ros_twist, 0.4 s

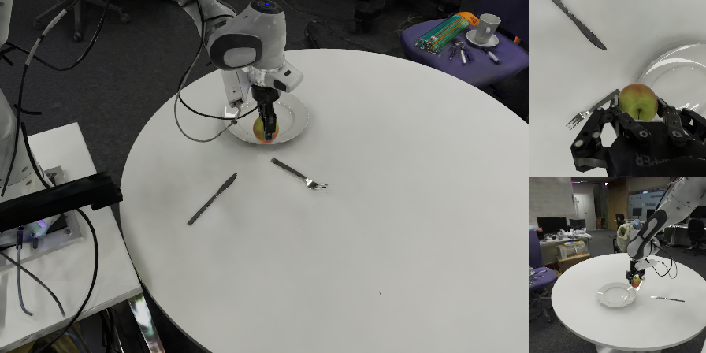R 591 -37 85, 0 0 -100, 29 96 0, 65. Camera 171 -817 852, 32 60 -73, 88 -47 0

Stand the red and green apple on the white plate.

twist: {linear: {x: 0.054, y: 0.105, z: 0.000}, angular: {x: 0.00, y: -0.01, z: 0.10}}
gripper: {position: 0.026}
